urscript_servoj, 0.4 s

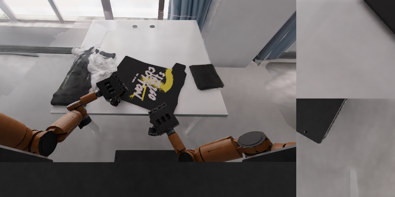R joints 116 -108 -12 32 -58 -78 -64, 412 -58 6, 8 -7 -100, -98 19 -9, 21, tips -95 -80 143, -86 -99 139, -61 -116 141, -37 -90 42, -19 -109 36. L joints -92 -98 -115 54 -109 -58 -28, 608 196 10, 10 2 -99, 94 -32 9, 19, tips -95 81 142, -86 99 136, -60 114 138, -37 91 43, -18 109 35. Torso joints 583. Base. Head 0 58. Camera 100 -1 794, 53 0 -85, 0 -100 0
servoj([2.0240, -1.8861, -0.2101, 0.5596, -1.0130, -1.3620, -1.1083]) # right
rq_move(219) # right
set_thumb([-0.095, -0.080, 0.143]) # right
set_index([-0.086, -0.099, 0.139]) # right
set_middle([-0.061, -0.116, 0.141]) # right
set_ring([-0.037, -0.090, 0.042]) # right
set_little([-0.019, -0.109, 0.036]) # right
servoj([-1.5972, -1.7190, -2.0093, 0.9427, -1.9072, -1.0177, -0.4913]) # left
rq_move(223) # left
set_thumb([-0.095, 0.081, 0.142]) # left
set_index([-0.086, 0.099, 0.136]) # left
set_middle([-0.060, 0.114, 0.138]) # left
set_ring([-0.037, 0.091, 0.043]) # left
set_little([-0.018, 0.109, 0.035]) # left
set_torso([0.583])
set_base([0.000, 0.000, 0.0000])
set_head([0.0002, 1.0112])

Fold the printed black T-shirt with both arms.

servoj([2.0479, -1.8773, -0.2948, 0.5754, -0.9264, -1.3859, -1.0953]) # right
rq_move(244) # right
set_thumb([-0.096, -0.082, 0.141]) # right
set_index([-0.084, -0.094, 0.134]) # right
set_middle([-0.053, -0.102, 0.133]) # right
set_little([-0.019, -0.109, 0.035]) # right
servoj([-1.5964, -1.7154, -2.0063, 0.9318, -1.9157, -1.0215, -0.4823]) # left
rq_move(255) # left
set_thumb([-0.097, 0.084, 0.139]) # left
set_index([-0.089, 0.098, 0.127]) # left
set_middle([-0.044, 0.085, 0.119]) # left
set_ring([-0.037, 0.091, 0.042]) # left
set_base([0.000, 0.000, -0.0005])
set_head([0.0002, 1.0090])
